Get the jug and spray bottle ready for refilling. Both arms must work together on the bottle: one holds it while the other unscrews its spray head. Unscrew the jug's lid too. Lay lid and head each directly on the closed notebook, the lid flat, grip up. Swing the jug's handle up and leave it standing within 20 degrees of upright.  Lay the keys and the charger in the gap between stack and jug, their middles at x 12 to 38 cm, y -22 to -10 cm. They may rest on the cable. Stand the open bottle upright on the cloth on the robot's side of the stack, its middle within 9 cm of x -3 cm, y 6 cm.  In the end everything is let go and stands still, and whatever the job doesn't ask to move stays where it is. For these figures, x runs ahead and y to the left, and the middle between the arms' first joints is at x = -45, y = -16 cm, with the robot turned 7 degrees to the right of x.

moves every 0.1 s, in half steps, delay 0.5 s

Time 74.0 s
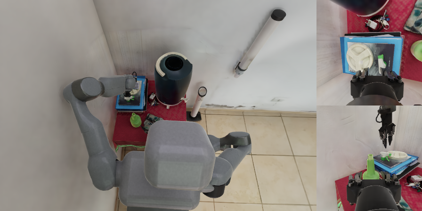C564 R471788356424531557560501580064e614732302 L444779412487591539498539408040e420646334

L522464504530520503500
L524464503530520501500e517484495
L526464503532520501500e527484500
L525458505532520501500
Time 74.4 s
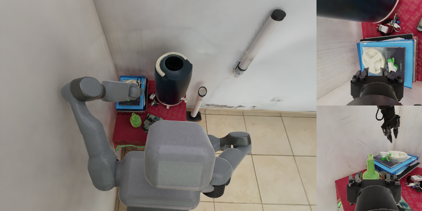C564 R471788356424531557560501580064e614732302 L451770415490578562486560422040e422641332

L528460504531518499500
L533458505530518497500e511508509
L537458504530518495500e517506509
L534454509527522492500
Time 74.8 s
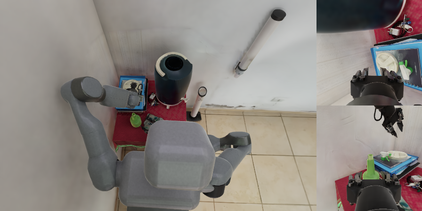C564 R471788356424531557560501580064e614732302 L457761418500560580475578442040e424639331

L535456510524526489500
L530450516519526486500
L535448519514530485500
L542432527512532486500
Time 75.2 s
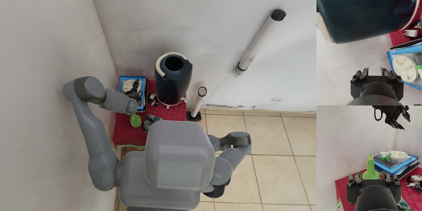C564 R471788356424531557560501580064e614732302 L466749420516536592471591469040e424639332

L548428534509532487500
L551430537501530489500
L546438536493528490500
L532454530492522494500e483488484
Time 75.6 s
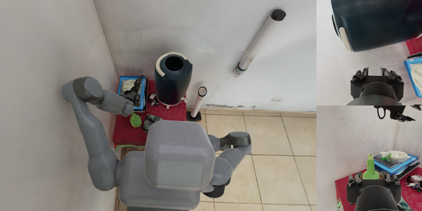C564 R471788356424531557560501580064e614732302 L474740422537523590476596486040e423639331

L515472523495512497500e483498491
L509482516495508497500
L509488510496508499500
L506488513498504499500
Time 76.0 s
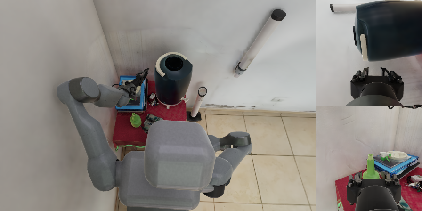C564 R471788356424531557560501580064e614732302 L486728427559519578483598489040e421636328

L508492512498504499500
L510494512496504499500
L510498512
L507498508
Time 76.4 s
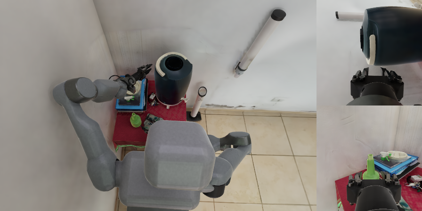C564 R471788356424531557560501580064e614732302 L488725431565522572483597486040e420635327

hold
hold
hold
hold
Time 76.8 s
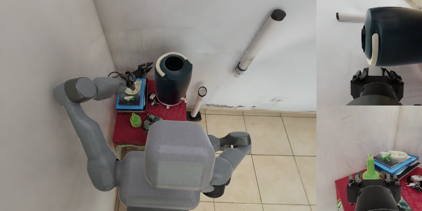C564 R471788356424531557560501580064e614732302 L490724433567523570483597484040e420635327

L514502498500500500491
L529504498500500500491
L536504495498502501494
L534502496
L527500498e495508504
L520500498e487510504
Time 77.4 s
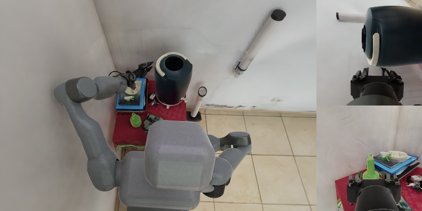C564 R471788356424531557560501580064e614732302 L491724433567523571483597484038e421635328

L508490498507508510500
L505480496515516521500
L503472497516518524500
L503468497518520526500
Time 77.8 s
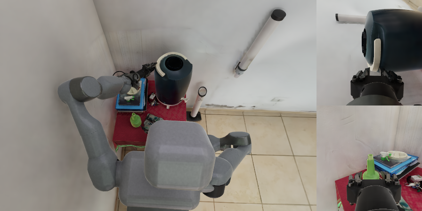C564 R471788356424531557560501580064e614732302 L498724433567524570483597483032e423635328

L505468496518520526500e497480482
L505468496518518524500e490484482
L507466496517518522500
L509466495518520524500
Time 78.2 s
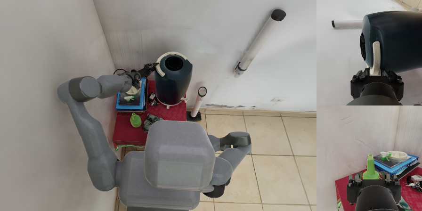C564 R471788356424531557560501580064e614732302 L499722432571529564467594494032e424633327

L509470495518520526500
L508470493518518526500e497484482
L510472491518518524500e488486483
L514468492517518522500
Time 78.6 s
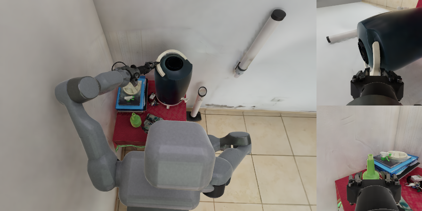C564 R471788356424531557560501580064e614732302 L500718430574534558452588509032e425630324

L515472489518520524500
L515474489518520526500e499486484
L513480488518518526500e489490485
L517476487517520522500
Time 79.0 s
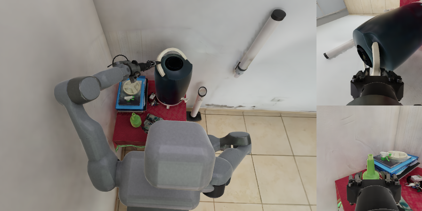C564 R471788356424531557560501580064e614732302 L502714428574542552439575526032e427625321

L518478484517520522500
L520480483518520524500
L518486482516520526500e494490487
L518488482516520524500e483496491
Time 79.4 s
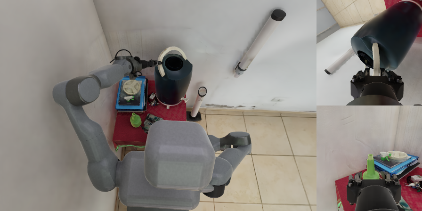C564 R471788356424531557560501580064e614732302 L505711425572551547431557544032e429622318

L522486483515520523500
L521490481516520524500
L521492481518520524500e499492490
L519496480518520524500e486498494
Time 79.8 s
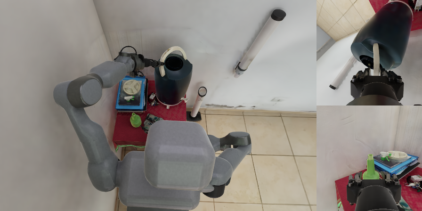C564 R471788356424531557560501580064e614732302 L508709422568559543429537560032e432619315

L510484476508512512500
L495474476
L480466477e453496475
L475466472e443498471
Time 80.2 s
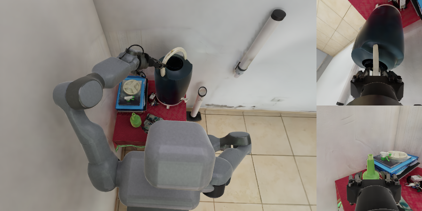C564 R471788356424531557560501580064e614732302 L511708419562567542434516573032e433617313

L483444484
L487428498
L492446507
L495478506e488502495
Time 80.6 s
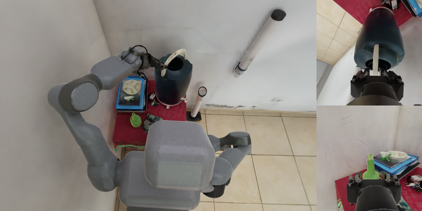C564 R471788356424531557560501580064e614732302 L509703413560569541437510577032e428615309

Le490504501
hold
hold
hold
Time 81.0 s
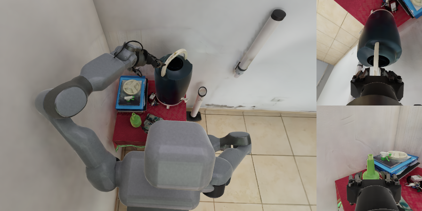C564 R471788356424531557560501580064e614732302 L507693413560568541437510577032e423615305

hold
hold
hold
hold
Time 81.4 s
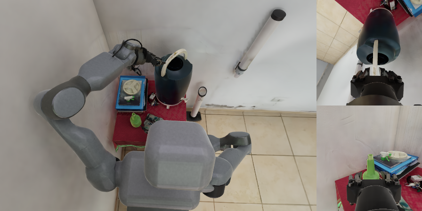C564 R471788356424531557560501580064e614732302 L507693413561568541437510577032e422615305

hold
hold
hold
hold
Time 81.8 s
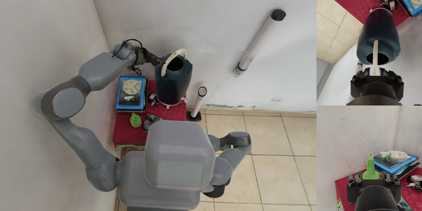C564 R471788356424531557560501580064e614732302 L507693412560568541437510577032e422615305

hold
hold
hold
hold
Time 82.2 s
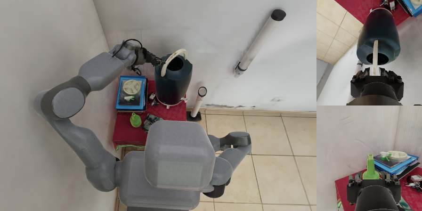C564 R471788356424531557560501580064e614732302 L507693412560568541437510577032e422615305

done
